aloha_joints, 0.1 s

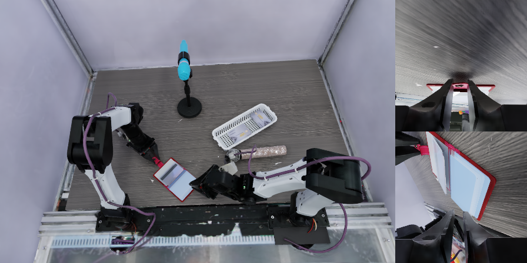R joints 76 85 29 15 20 106, 113 52 54, 50 60 -62, -38 -49 -78, 11. L joints -6 106 61 -55 13 -52, 237 216 15, -21 -22 -95, 74 -67 -1, 19. Camera -196 -2 953, 51 4 -86, -1 -100 -5
[-0.098, 1.852, 1.062, -0.968, 0.228, -0.907, 0.22, 1.320, 1.481, 0.499, 0.260, 0.354, 1.841, 0.12]

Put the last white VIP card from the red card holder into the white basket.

[-0.109, 1.863, 1.055, -0.970, 0.260, -0.922, 0.00, 1.323, 1.491, 0.493, 0.309, 0.370, 1.853, 0.11]
